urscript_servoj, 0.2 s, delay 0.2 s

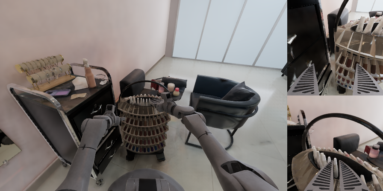R joints -53 -8 -13 -78 5 -21 22, 609 -37 789, 81 50 -32, 53 -85 0, 16. L joints 67 0 0 -103 1 55 1, 516 231 690, 77 2 -64, 1 -100 -1, 119. Base. Camera -115 23 1314, 83 1 -55, 1 -100 1
servoj([-0.9228, -0.1466, -0.2281, -1.3670, 0.0801, -0.3593, 0.3905]) # right
rq_move(222) # right
servoj([1.1695, -0.0079, 0.0053, -1.7978, 0.0125, 0.9685, 0.0152]) # left
rq_move(2) # left
set_base([0.000, 0.000, 0.0000])

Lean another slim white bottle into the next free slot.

servoj([-0.9238, -0.1466, -0.2269, -1.3622, 0.0836, -0.3454, 0.3926]) # right
rq_move(219) # right
set_base([0.000, 0.000, -0.0003])
